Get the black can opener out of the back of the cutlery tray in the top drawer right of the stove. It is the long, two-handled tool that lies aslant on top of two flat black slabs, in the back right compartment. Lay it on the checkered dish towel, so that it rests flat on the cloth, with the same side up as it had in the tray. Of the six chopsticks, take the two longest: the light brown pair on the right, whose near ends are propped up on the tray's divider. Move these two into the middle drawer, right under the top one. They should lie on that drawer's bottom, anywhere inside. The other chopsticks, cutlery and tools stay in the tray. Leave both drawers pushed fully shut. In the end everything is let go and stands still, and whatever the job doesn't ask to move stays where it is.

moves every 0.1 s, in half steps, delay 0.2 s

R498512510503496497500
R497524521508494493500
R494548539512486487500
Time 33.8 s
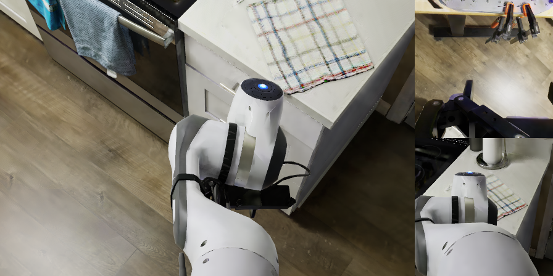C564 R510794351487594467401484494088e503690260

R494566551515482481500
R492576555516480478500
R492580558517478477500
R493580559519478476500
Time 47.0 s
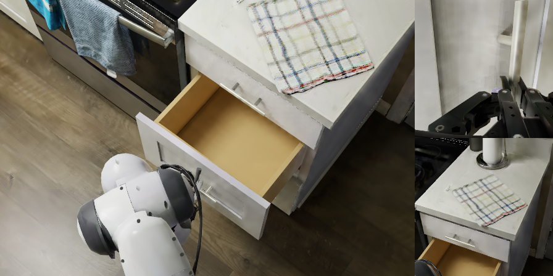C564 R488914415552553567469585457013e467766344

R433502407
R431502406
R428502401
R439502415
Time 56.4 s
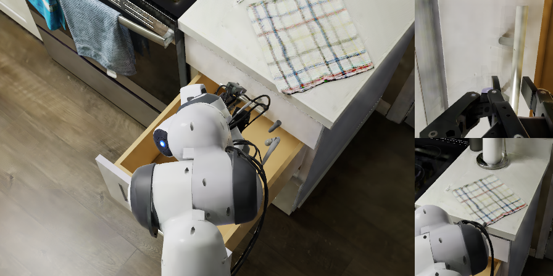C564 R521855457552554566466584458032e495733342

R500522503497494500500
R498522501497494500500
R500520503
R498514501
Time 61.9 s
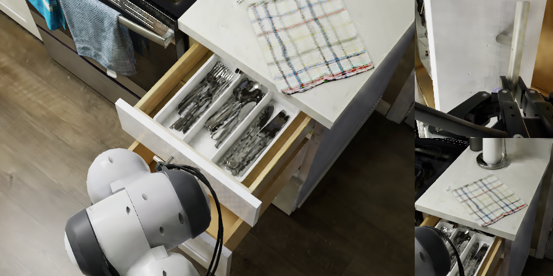C564 R477858401550554568469584456013e474714322

R459500440500506503490
R456500437500506503490
R452500430500506503490
R463500445500506503490
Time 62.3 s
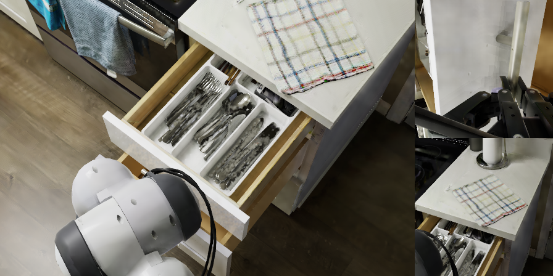C564 R471858393550554568469584456013e471713319

R459500438500506503490
R456500435500506503490
R451500429500508503490
R463500445500508503490
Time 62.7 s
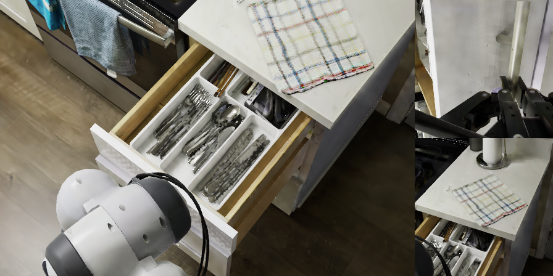C564 R464858384549554568469584456013e468712316

R462500441500508503490
R459500438500508503490
R467500449500508503490
R467500449500508503490
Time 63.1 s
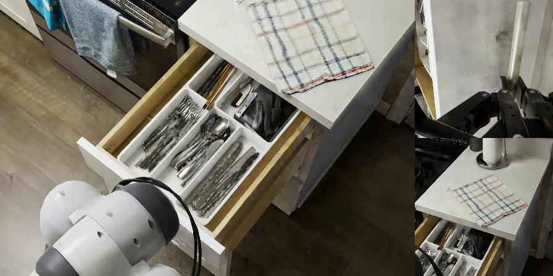C564 R457858374549554569469584456013e465712313

R468500451498508501490
R476500460498508501490
R484500469498510501490
R493500482500510500520
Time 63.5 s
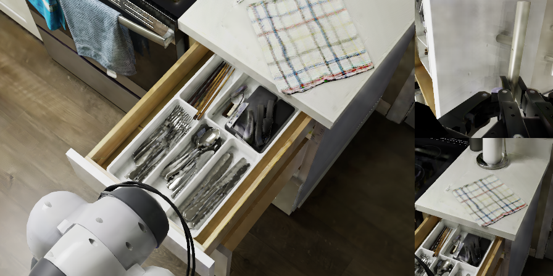C564 R451858367548554569469584455013e462712311

R502500493500510500520
R506500500500510500520
R498498507501508502511
R489496515501508504500
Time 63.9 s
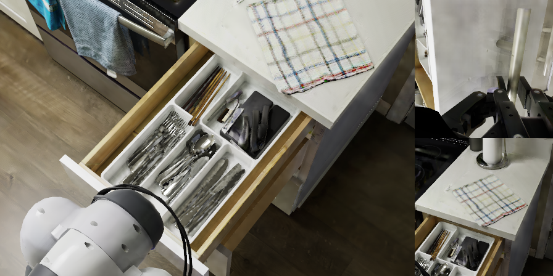C564 R450858363549554568470584455026e461711309

R485496516502508506500
R485496516501506504500
R486498515
R492500509
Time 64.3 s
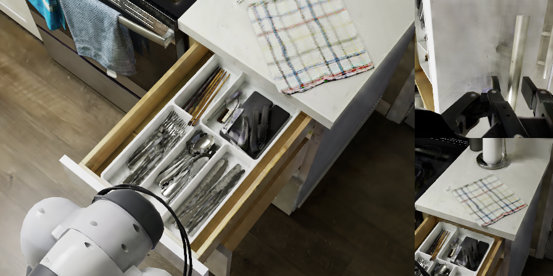C564 R450858363550554567468584456033e461711309

R497502503
R500504500
R500504497
R494496490
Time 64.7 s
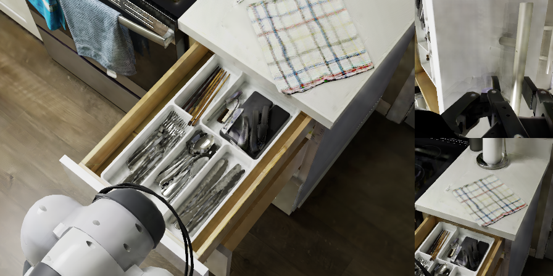C564 R449857364551555567466584457033e462711310

R488488484
R479460473
R473432465
R476392473
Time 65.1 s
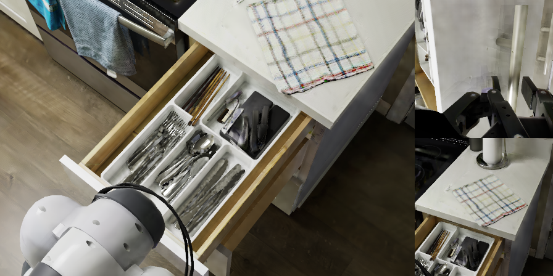C564 R448857362551555566466583456033e462710308

R486362483
R500346494
R513344499503494500500
R518372500503494500500
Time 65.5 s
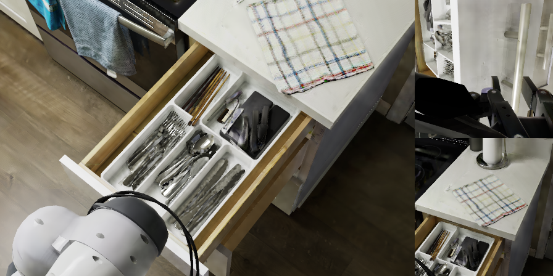C564 R443844359552555565466583456033e466704301

R520402499
R517442496
R513472494
R508490493
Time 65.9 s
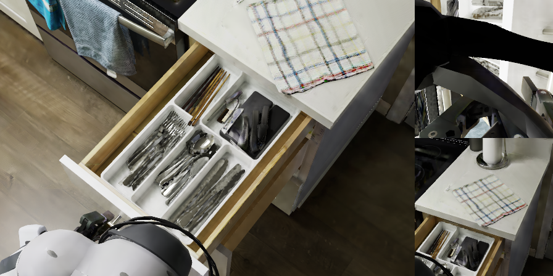C564 R444829360553553566468585458033e474697290

R505498493
R500498494497498505500
R499498496497496505500
R500494497
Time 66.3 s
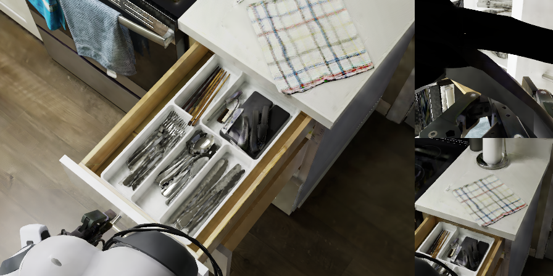C564 R446827360553553567468585458033e476695287

R502494499
R502494499
hold
hold
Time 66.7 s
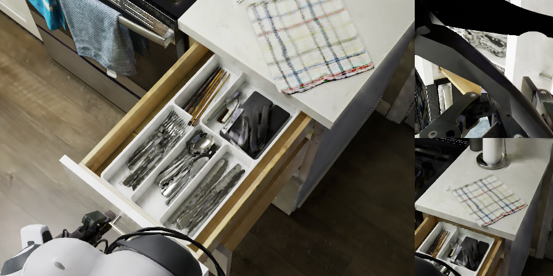C564 R446826359550555567467584456033e477694286

hold
hold
hold
hold
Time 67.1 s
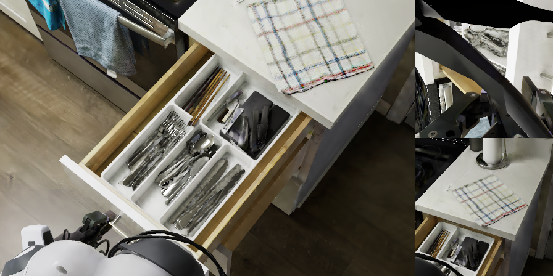C564 R446826359550555567467584456033e478694285

R509500513498500501500
R521498524495500504500
R541492544492498509500
R557486559488496513500
R566480564489494515500
R573478566490496516500
R575478562493498519500
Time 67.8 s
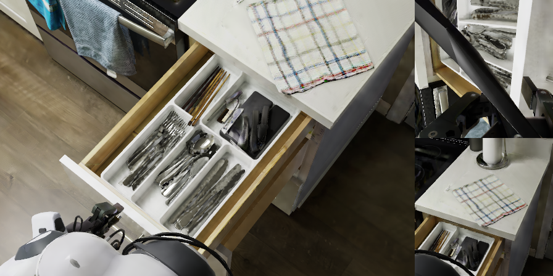C564 R451827365548561564463579452033e482693284

R575482559493500519500
R578488559496508522500
R580494558498514523500
R577500555500516524500
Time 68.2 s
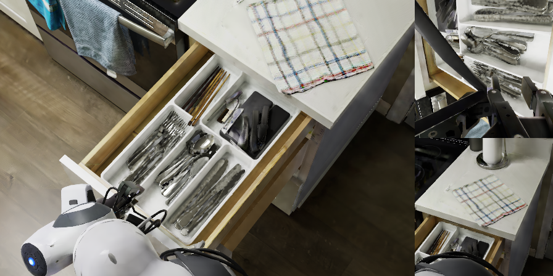C564 R463824376540570559453571448033e489691281

R575504556501518526506
R575506559502522527506
R571506560504524526505
R572510565505526527500
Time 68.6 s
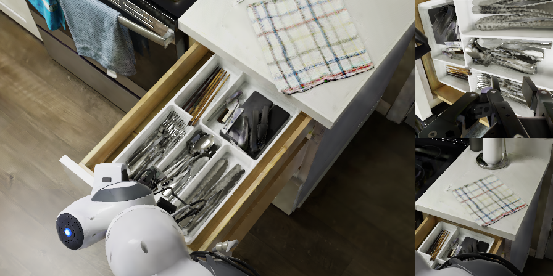C564 R475824384536576555440564451039e493691282

R572516567504526529500
R569520567502526527500
R573524569502528527505
R573526572501528528505
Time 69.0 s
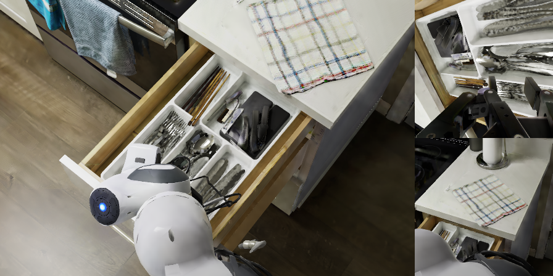C564 R484823390532579552428556459039e496691284

R572528570500526527500
R574528570500528527500
R574530570500528527500
R573530569498526525500
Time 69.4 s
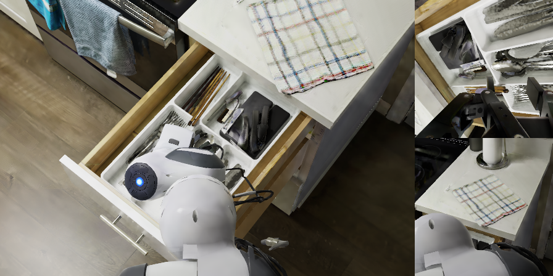C564 R497824400525583549415543470044e499693291

R574532570498524525505
R577532571495524525505
R575534568497524524500
R576534566497524524500
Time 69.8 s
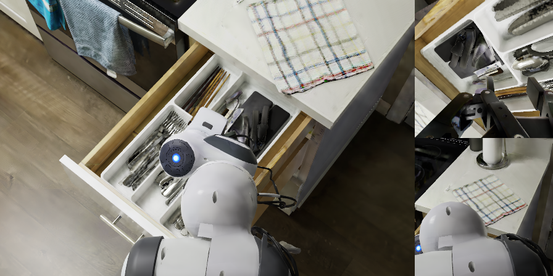C564 R507825409519586547406530482049e502695299

R572536565495524525500
R568538563495522525500
R560538557495518525505
R549536550496516522505
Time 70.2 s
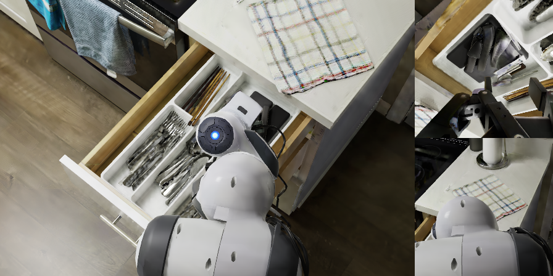C564 R518825417514588545402519494049e505698304

R537536542496514520500
R524534537496510517500
R513534531493508514500
R507534523492508512500
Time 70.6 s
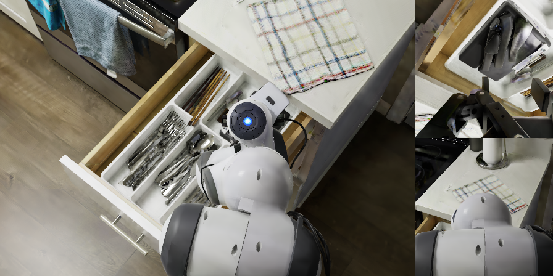C564 R528826423510589545400510502054e512700308

R503532519492506512500
R502532514491506511500
R503532513491506511500
R505532512489506509500
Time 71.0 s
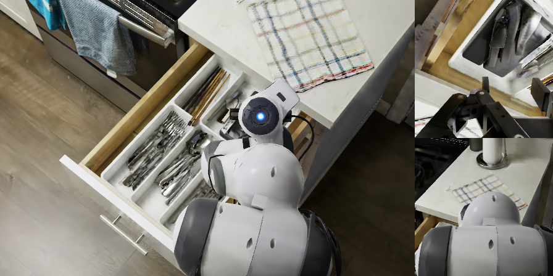C564 R531827427507588546400505506054e516702310

R501532510489506509500
R495530507489504509500
R490530504490502506500
R489530499490500506500
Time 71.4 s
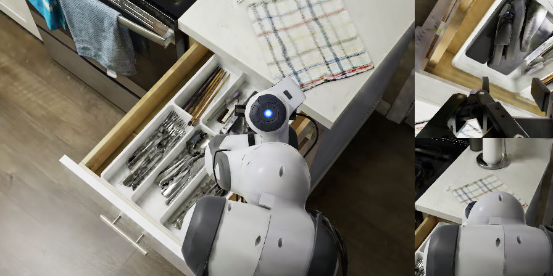C564 R534827429506589546400502509054e519703311

R487530498490500506500
R487530498488500505500
R487528498488502505500
R489524499491500505500
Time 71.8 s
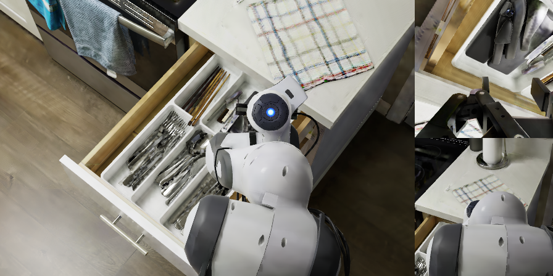C564 R534828429505589545400501508054e520704312

R490516501495502504500
R496510501
hold
hold
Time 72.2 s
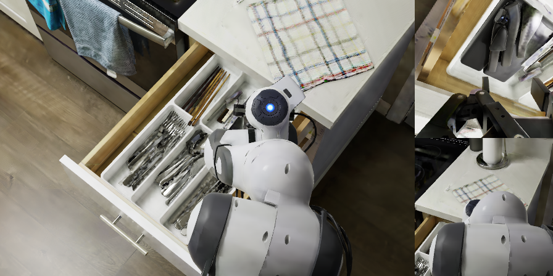C564 R532831429503591542400500509054e520705313

R502496499
R500496497
R502496496
R502496496
R502496496
R502496496
R502496496
R502496496
R504518507
R504540517
R505566533
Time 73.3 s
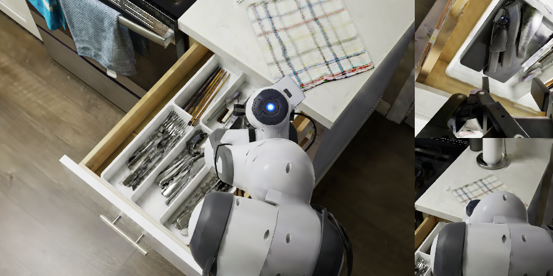C564 R532831430503591542400499509054e521706314

R501584547
R500590555
R499580554504500499500
R501570550
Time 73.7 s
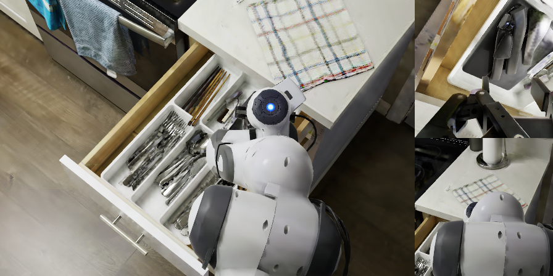C564 R533837431504592540401500510054e521709318

R500558545
R499550541
R499544535506498500500
R498540531506496500500
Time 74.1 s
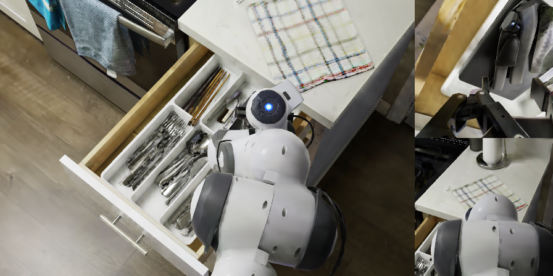C564 R534846435505592540401500512054e521715325

R498534525506496500500
R498532525504496499500
R498532523504496499500
R497534524504496499500
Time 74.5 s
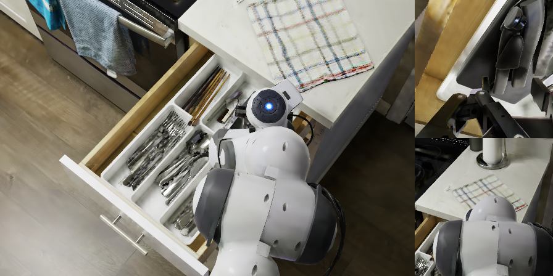C564 R534849437504592540401499512054e522718328

R497532521504496499500
R496528520506496498500
R496522517506496498500
R496518514506496498500
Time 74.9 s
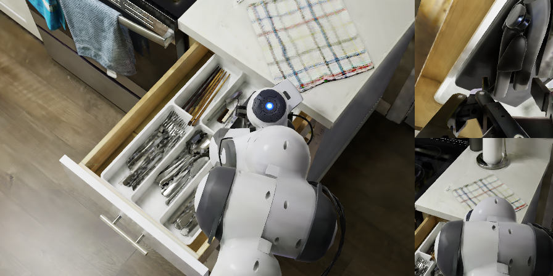C564 R534852439504592540401499512054e522720329

R495516512
R495516512
R496516511
R497512508
